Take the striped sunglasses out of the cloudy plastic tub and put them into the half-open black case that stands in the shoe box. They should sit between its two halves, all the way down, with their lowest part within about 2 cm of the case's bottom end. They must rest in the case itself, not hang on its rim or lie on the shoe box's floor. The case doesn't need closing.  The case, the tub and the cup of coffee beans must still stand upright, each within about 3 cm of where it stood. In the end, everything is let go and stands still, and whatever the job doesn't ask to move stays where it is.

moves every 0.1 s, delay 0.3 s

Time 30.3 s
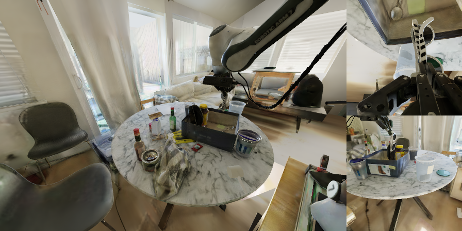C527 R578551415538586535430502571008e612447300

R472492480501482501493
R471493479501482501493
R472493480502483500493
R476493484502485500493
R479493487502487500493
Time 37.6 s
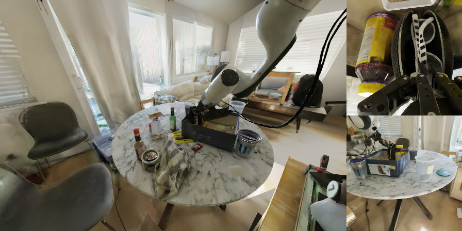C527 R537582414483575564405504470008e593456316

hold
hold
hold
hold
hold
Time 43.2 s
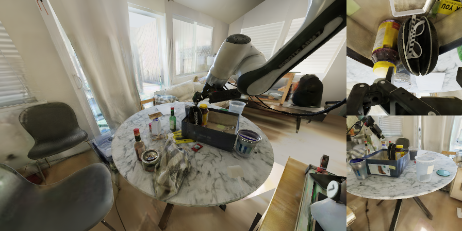C527 R541562402488584552405504470088e613446298

R499501502
R499501502
R499501502
R499501502
R499501502
R499501502
R499501502
R499500502
R499500502
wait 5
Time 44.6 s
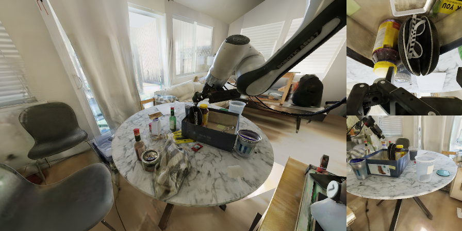C527 R541562403488584552405505471088e613447298

done
